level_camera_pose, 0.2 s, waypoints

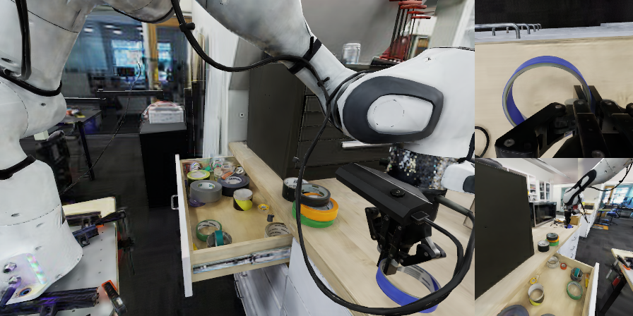R 274 316 314, -2 100 -2, -22 1 98, 6. Camera 388, 1 36 93, 100 -2 0
R569579329498600498478501598006

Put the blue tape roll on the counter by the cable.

R575585327498600499478500597000
